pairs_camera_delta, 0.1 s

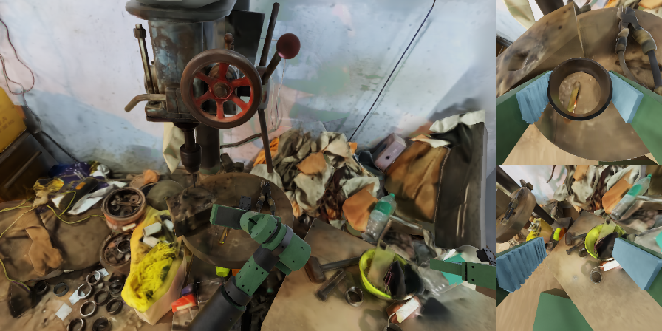R 488 246 658, -42 11 90, 89 21 40, 81. L -33 138 741, -21 10 97, 96 22 19, 60. Camera 918, 4 -77 -63

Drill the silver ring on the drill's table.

R: position x=-41 y=-47 z=-32 rotation rx=-3.9 ry=-8.9 rz=+5.8 grip=-6 | L: position x=-7 y=-4 z=-16 rotation rx=-4.3 ry=+3.7 rz=+26.0 grip=-41
